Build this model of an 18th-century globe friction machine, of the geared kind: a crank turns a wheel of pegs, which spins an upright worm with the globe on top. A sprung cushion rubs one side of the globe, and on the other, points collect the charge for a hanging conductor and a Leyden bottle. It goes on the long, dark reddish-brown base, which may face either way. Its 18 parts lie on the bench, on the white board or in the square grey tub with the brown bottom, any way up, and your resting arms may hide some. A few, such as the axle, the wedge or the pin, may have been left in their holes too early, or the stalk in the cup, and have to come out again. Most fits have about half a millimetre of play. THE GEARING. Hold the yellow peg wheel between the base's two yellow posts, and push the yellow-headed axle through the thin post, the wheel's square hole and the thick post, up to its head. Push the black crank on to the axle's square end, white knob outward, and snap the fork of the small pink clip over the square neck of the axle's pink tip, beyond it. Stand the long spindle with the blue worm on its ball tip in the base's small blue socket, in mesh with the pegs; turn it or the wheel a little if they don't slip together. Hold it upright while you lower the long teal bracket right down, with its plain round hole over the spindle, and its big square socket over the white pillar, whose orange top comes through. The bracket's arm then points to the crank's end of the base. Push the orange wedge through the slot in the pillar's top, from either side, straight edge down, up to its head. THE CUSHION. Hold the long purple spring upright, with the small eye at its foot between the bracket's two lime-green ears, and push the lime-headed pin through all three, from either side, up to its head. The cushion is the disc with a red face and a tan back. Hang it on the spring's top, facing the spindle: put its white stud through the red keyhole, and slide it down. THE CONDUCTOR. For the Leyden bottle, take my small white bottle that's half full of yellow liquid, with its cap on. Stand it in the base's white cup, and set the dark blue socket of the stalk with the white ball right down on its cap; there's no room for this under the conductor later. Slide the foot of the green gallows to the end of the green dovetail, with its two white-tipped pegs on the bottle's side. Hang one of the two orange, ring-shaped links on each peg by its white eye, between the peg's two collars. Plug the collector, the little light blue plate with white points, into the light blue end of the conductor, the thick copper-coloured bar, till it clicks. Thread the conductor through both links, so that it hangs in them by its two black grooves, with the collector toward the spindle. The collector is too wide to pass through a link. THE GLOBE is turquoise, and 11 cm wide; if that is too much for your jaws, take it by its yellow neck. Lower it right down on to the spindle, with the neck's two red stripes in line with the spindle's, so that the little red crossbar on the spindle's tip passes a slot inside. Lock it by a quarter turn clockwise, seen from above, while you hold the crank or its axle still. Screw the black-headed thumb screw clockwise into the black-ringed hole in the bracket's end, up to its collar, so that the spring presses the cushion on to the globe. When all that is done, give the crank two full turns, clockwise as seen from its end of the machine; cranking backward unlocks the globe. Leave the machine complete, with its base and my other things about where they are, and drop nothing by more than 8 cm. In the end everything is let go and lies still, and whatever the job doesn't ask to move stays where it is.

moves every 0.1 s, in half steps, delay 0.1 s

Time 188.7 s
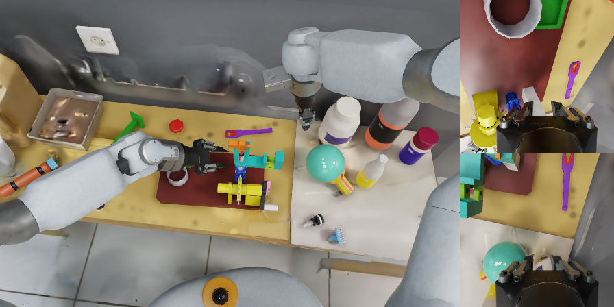C563 R550713381520598504494497600030e580588317 L499728366566567533493462592032e394641279

R434530527e423516528
R463520519503500496500
R467524522
R452532526
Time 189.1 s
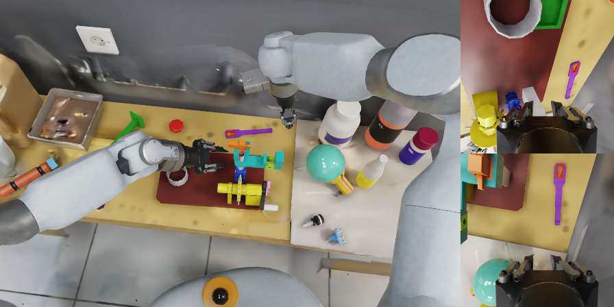C563 R540717386522597506494495600030e569591321 L499728366566567533493462592032e394641279

R438538528e429536520
R461526519e446522513
R471526522
R470530524
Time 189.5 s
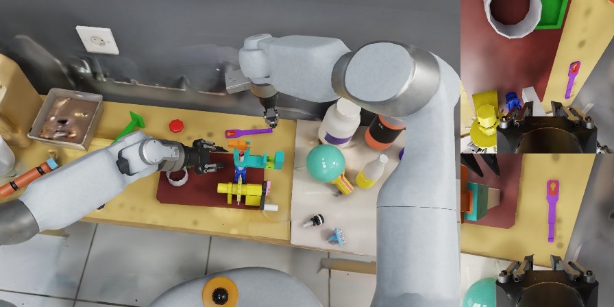C563 R531723390522597506494495600030e558597325 L499728366566567533493462592032e394641279

R463534517
R470528516
R480518511
R487518506
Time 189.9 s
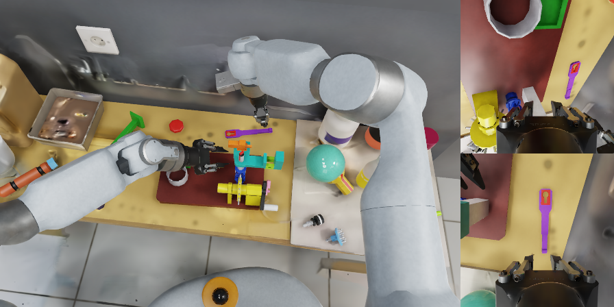C563 R525728394522597507494495600030e552603326 L499728366566567533493462592032e394641279

R489518507
R489518505
R491516505
R492512503
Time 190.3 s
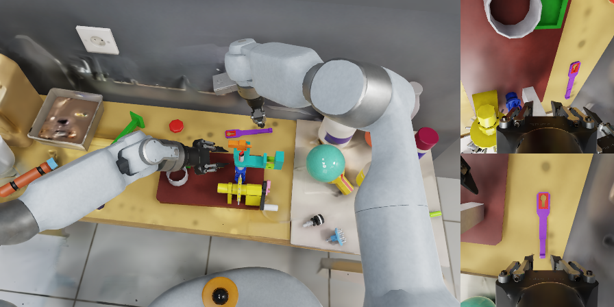C563 R524732395522597507494495600030e550606327 L499728366566567533493462592032e394641279

R494510503
R494510503
R494512503
R492512503
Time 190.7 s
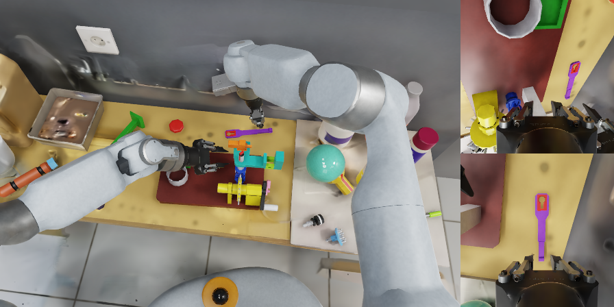C563 R523733396522597507494495600030e548609327 L499728366566567533493462592032e394641279

R494506501
R496502499
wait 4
R498516502
R500530502502500500500
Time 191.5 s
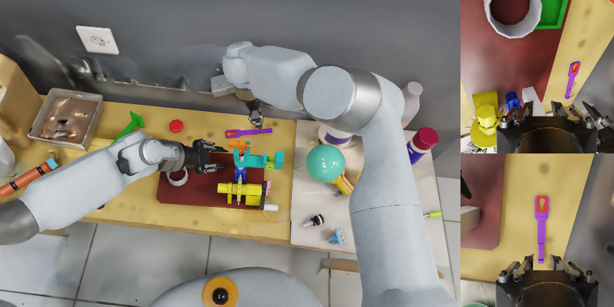C563 R522735396522597507494495600030e548610327 L499728366566567533493462592032e394641279

R504538503
R504536501
R502522502
R504520503
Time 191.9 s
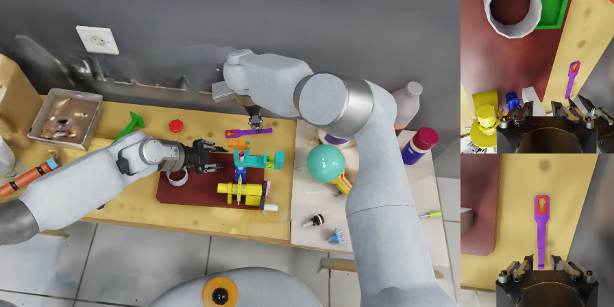C563 R523741396522597507494494600030e547615328 L499728366566567533493462592032e394641279

R505520505
R506520503e510518501
R504512503e510512501
R500510498
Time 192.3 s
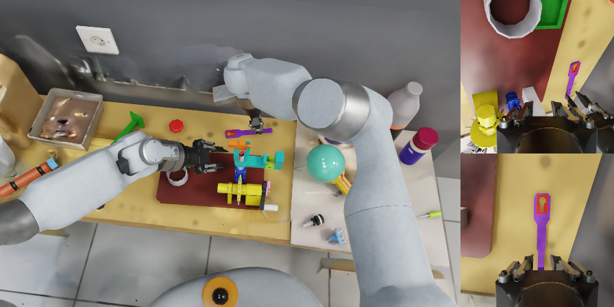C563 R523745397522597508493494600030e547618328 L499728366566567533493462592032e394641279

R504510501
R506512503
R505510505
R506510503
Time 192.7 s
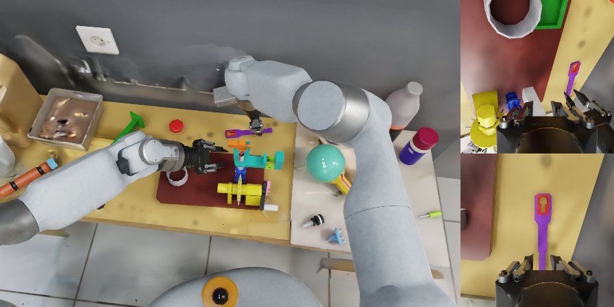C563 R523747397522597507494494600030e547620328 L499728365566567533493462592032e394641279

R504510503
R502506502502498500471
R502502502502498500471
R502500498500500500482
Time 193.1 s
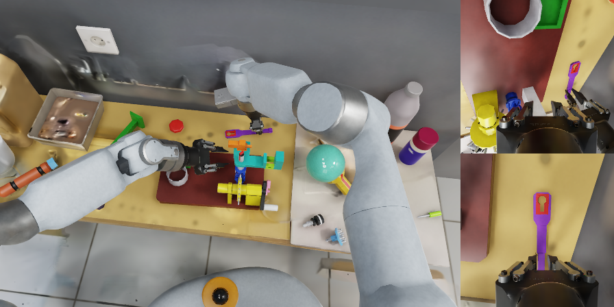C563 R524748397521597508493493600015e547621328 L499728365566567533493462592032e394641279

R502500500500500500490
R502500500500500500490
R502500500500500500490
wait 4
R498480498499504506490 L489486490492502497500
R499460494498508512490 L478470481485504492500
R500432488498512518490 L471450476481504489500
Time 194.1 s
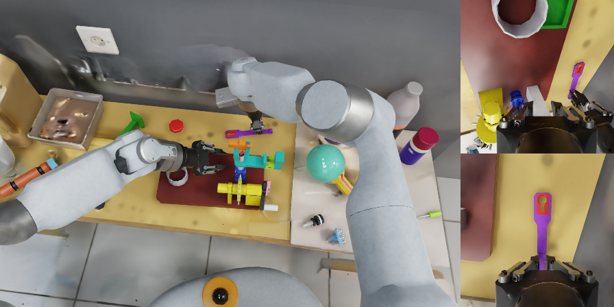C563 R524746396519598507495494600012e551618328 L498727363568568529494466594032e393640278

R495418475497514522490 L471442464478504487500
R493406463499514524490 L479430447474504484500
R488400452496512526490 L483426433470506484500
R485400445496510526490 L486424427468508483500
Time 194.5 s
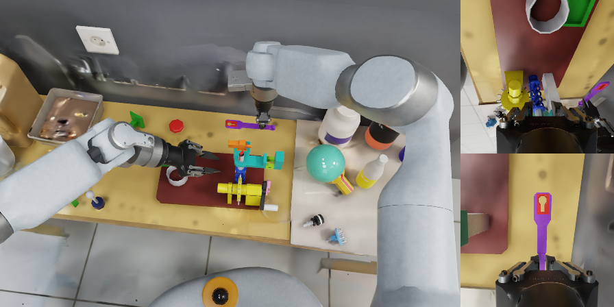C563 R523730390504600503506496600012e566605325 L492715352575564513495486599032e387636274

R483400445499510524490 L482426427470506484500
R479404436496510526490 L482428429470506482500
R475408432496508528490 L484432429468508481500
R478426438499506524490e565452452 L493452451476506487500
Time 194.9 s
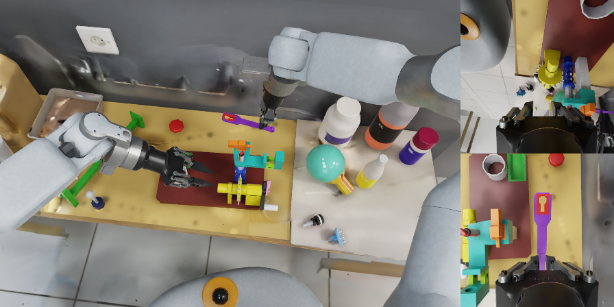C563 R520711378486599501515501599012e585593317 L489701336583555494500511599032e382633268

R480442443497506522490e548456456 L500470472481502489500
R487450446498504518490 L506478475481502489500
R496472469498504512490 L502490486489502494500
R487480462498502514490 L511500493492502497500
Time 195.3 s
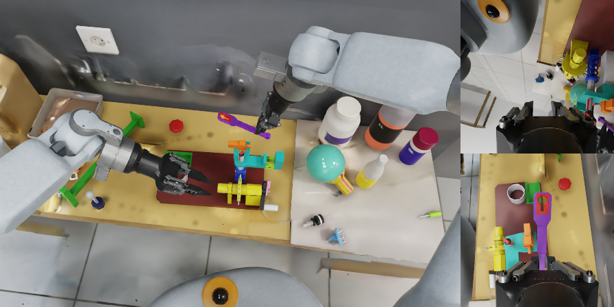C563 R516699367471596501518505598012e597587309 L489694329587547484505525597032e381633267

R479476445497504520490e535482466 L521502491491502495500
R477472434495504523490e540480459 L526506487489502494500
R485486433495504522490 L515506494492502497500
R482498429494504525490 L506502499
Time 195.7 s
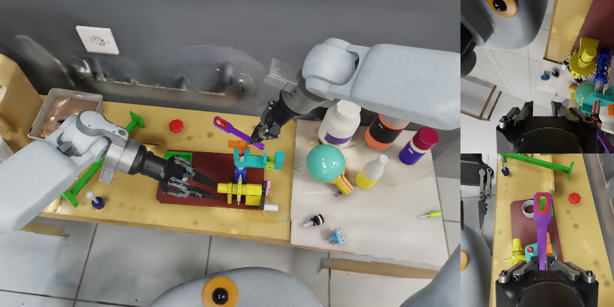C563 R511694357457590500520510598012e605586302 L492695327588543480507531595032e383634269

R480506427495502523490
R484516429493502523490
R484524427493500523490
R488534426493502523490e540544471
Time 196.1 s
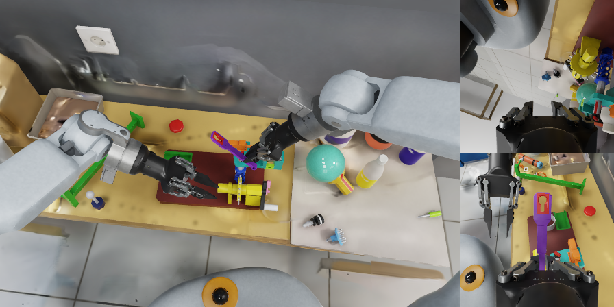C563 R507695344442581498519516597012e615592295 L492695327588542479507532595032e383635269

R490538428491500523490
R495540433489500521490
R496538443491500519490
R498530457494500513490e520540485
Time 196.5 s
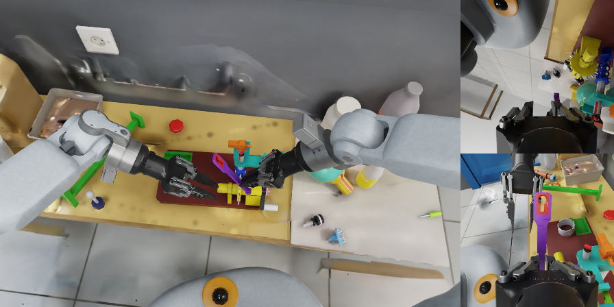C563 R505701331429570495515523596012e622601290 L492695327588542479507532594032e383635269

R501526466492500511490e516536488
R496518471494500515490
R501520476494500511490
R504520482495500507490
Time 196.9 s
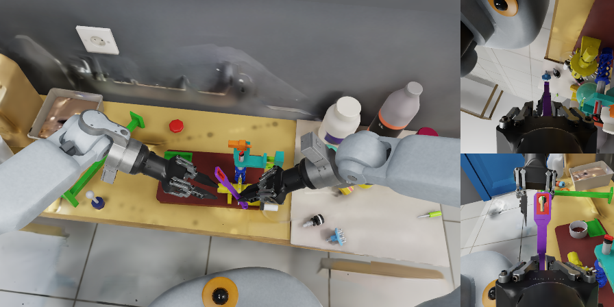C563 R503705324422562492512528595012e625607288 L492695327588542479507532594032e383635269

R504516486495500505490
R504516488495500505490
R503512492
R503512494497500504490
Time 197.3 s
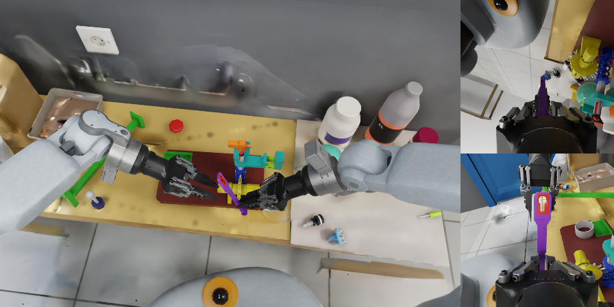C563 R503707321419558490510531595012e626609288 L492695327588542479507532594032e383635269

R503510494497500508490
R505512493495500509490
R505512493495500509490 Le500488502
R505512497 Le500488502
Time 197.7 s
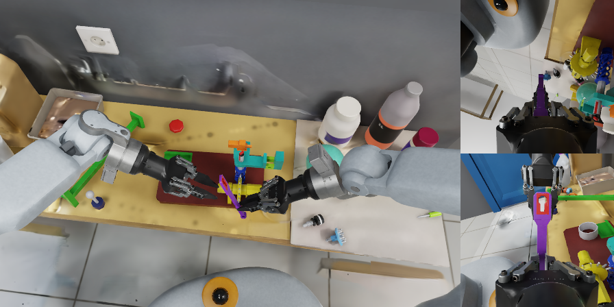C563 R503708320416552488507533594012e625611289 L492695327588542479507532594032e383635269

R504508499
R502504500
hold
hold
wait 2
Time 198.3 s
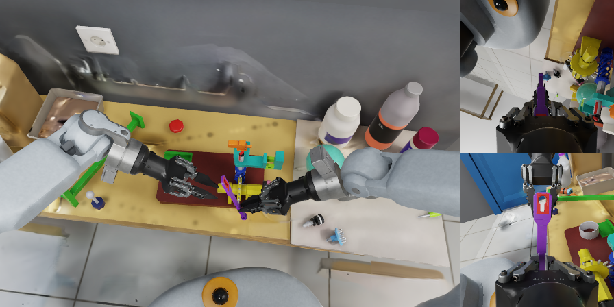C563 R504709320415551488507534594012e625612289 L492695327588542479507532594032e383634270

hold
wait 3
L513508496500496500500
L525514491500492502500
L531516482498494502500
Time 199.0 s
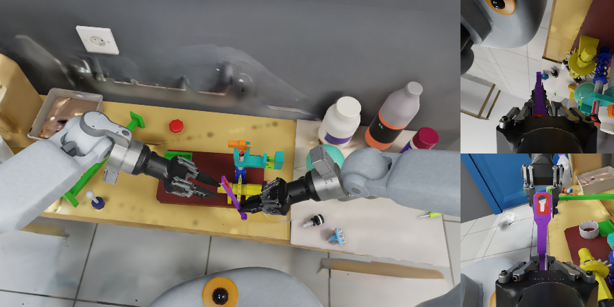C563 R504709320415551488507534594012e625612289 L494696327588543481505531595032e383634270

L529514482498494502500
L518510486
L514508488
L515510494
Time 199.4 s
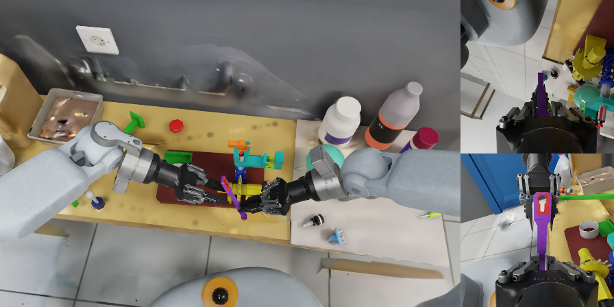C563 R504709320415551488507534594012e625612289 L499698325589544484501532595032e383635269

L517510492
L511506491
L509506493
L511506493
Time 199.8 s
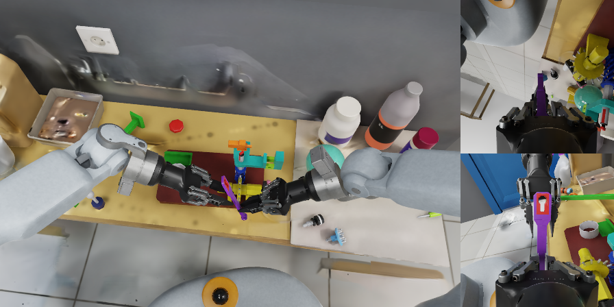C563 R504709320415551488507534594012e625612289 L501700325589544485501532595032e384636270

L515508492
L515508494
L509506493
L505504495498500500468
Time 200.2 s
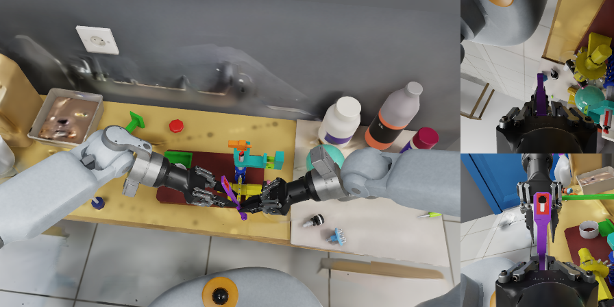C563 R504709320415551488507534594012e625612289 L504701324589544484501532595032e385637270

L501502496498500500468
L501502496498500500479
L500502498500500502486
L500502498500500502486
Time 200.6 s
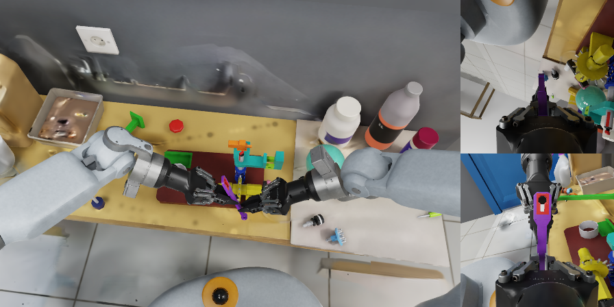C563 R504709320415551488507534594012e625612289 L504701324589544484501533594016e385637271

L500502500500500500486
hold
hold
hold
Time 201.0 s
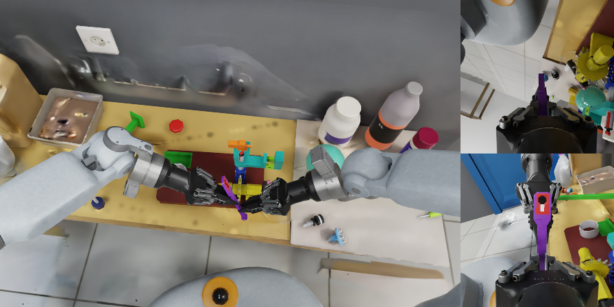C563 R504709320415551488507534594012e625612289 L504701324589544484501533594016e385637271

hold
R498498500500500500514
R498498500500500500513
R498498500500500500511
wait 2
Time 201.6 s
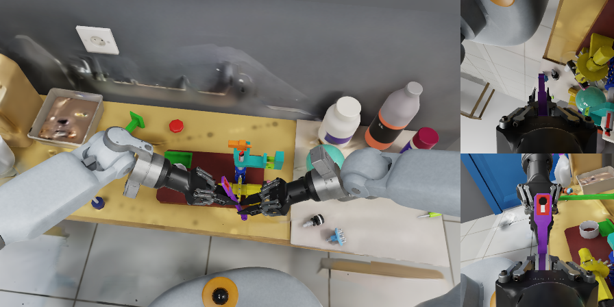C563 R504709320415551488507534594023e626612289 L504701324588544484501533594016e385637271

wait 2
R514494502
R526486504
R538480505
R544476506
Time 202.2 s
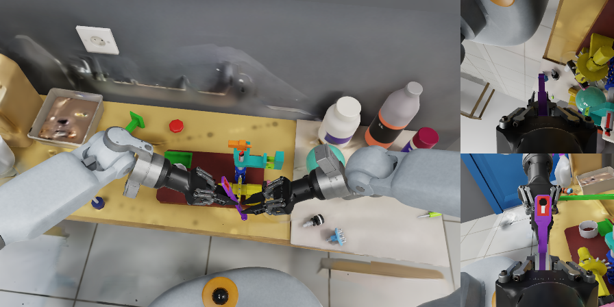C563 R507707320415551488507534594024e628612286 L504701324588544484501533594016e385637271

R543476508
R543476510
R537482509497498494500e517512466 L499486510503502505490
R529488510494494487500e506504489 L499474522509504507490
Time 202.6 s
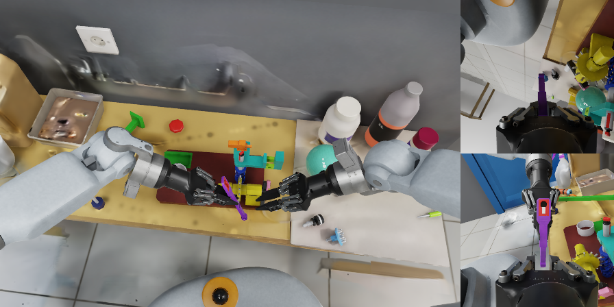C563 R515703320416552486507535593024e632612277 L504701324588544484501533594016e385636271

R531488512494488483500 L517462539515506510490
R541492512495486479500 L532458547516506514490
R530494516498490486500 L528466534513504510490
R536498515498490488507 L530470534515504510490
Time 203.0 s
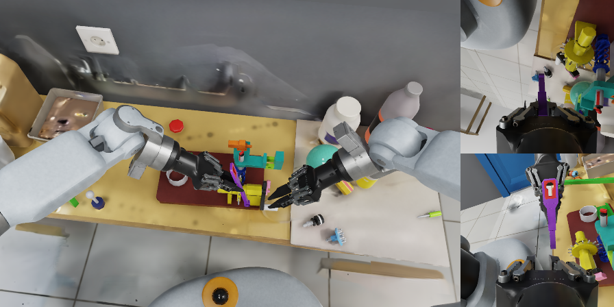C563 R522701321424561477503539592024e632611278 L508695330584553485502525597016e389631277

R557506512495486481506 L537474541516504514490
R558506518495488481500 L545462541516506512490
R562510519497488481500 L537462541514506512490
R570516516497488481500e494502511 L535462541514504512490
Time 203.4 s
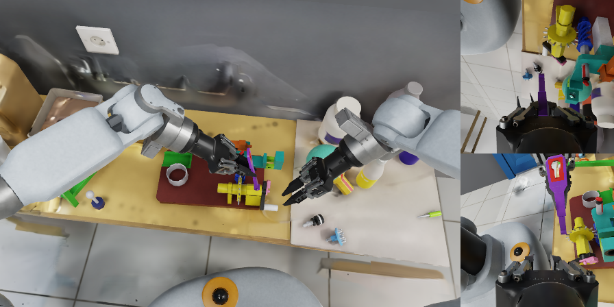C563 R532701322435568467499542591029e630608281 L515689338578562488503515599016e396625284

R574516518496488483500e495506509 L537458541514504512490
R544508514497494492500 L522472527509502507490
R547512513499496492500 L518474527509502505490
R563518509499492490500 L519476535511502510490
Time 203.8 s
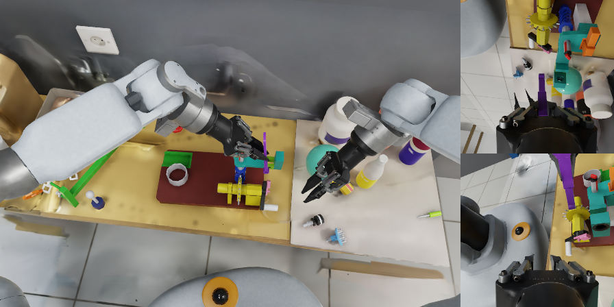C563 R544703324445574461496544589029e628608284 L522683344573568491505507600016e403618290

R575520512500492488500 L529470538512504512490
R549512509501494492500 L518478527507502507490
R547512509501496494500 L508496517507500505490
R564516507501494492500 L504510515507500507490
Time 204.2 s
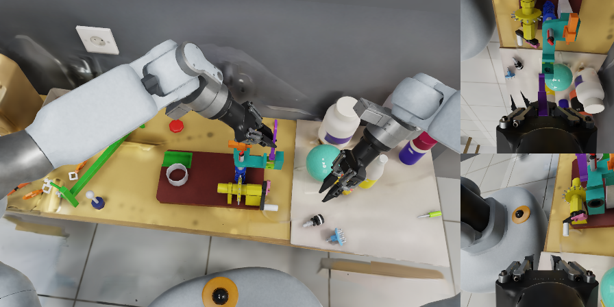C563 R555706326452577458493544589029e628607284 L526679350569573495506501600016e410614293

R575520510501494490500 L509514511507502509490
R550512507501496494500 L505510509505502507490
R550514505501498494500 L499504504
R566516505501494494500
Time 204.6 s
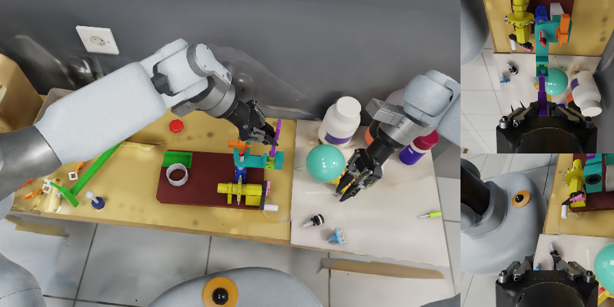C563 R567709327458580457492544590029e628607284 L527681352565576497507498600016e412612295

R576518506503496492500
R552514505501498494500
R550512501501498496500
R564516503503496494500
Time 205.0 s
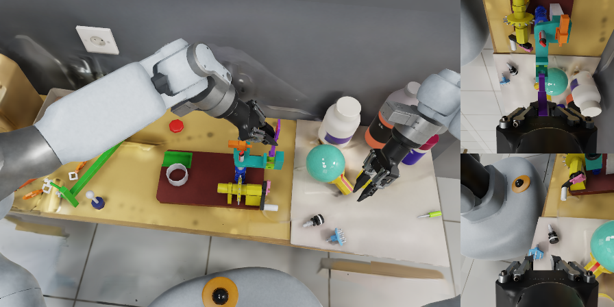C563 R578712328463582457490543590029e629607283 L527681352565576497507497600016e412612295

R576520503503496494500e503494494
R550512501e498488500
R554512501503500494500
R566514503505496495500
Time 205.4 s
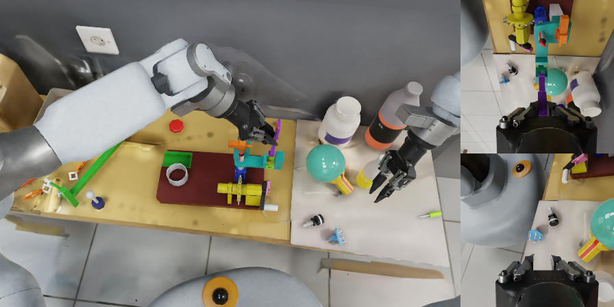C563 R590715329467584457488541590029e629607282 L527681352565576497507497600016e412612295

R576518503505498495500
R552512501
R553512497503500496500
R567516497505496495500e503496492
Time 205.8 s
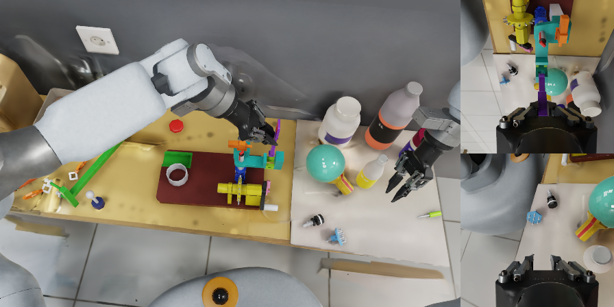C563 R601717330470586460487538591029e630608281 L527681352565576497507497600016e412612295

R577518499507498495500e503496490
R553510499
R553510499505500497500
R567514499506498497500
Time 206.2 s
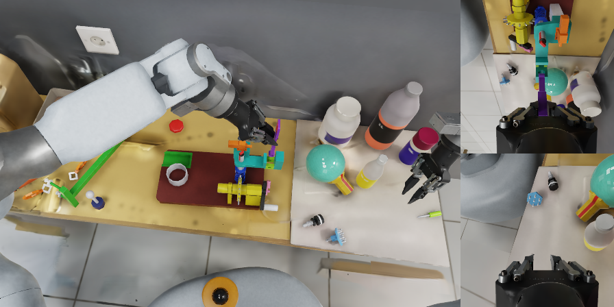C563 R613720330473589462485535593029e631608279 L527681352565576497507497600016e412612295

R577518499509500495500
R553514495505500497500
R549514495506500497500e503498492
R565518497510500497500e506500487
